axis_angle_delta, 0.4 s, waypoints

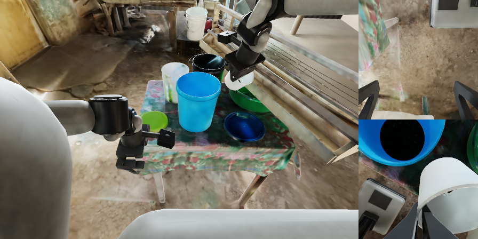R 563 -117 305, 31 9 -95, 51 -86 9, 5. L 348 180 171, 0 0 -100, -100 1 0, 89. Base. Camera 66 60 625, 69 0 -72, 0 -100 0

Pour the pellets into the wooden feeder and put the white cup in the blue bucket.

right position: 1.0 -4.0 -1.0; rotation: 0.56 -0.30 -0.77 7.3; gripper: 0.0
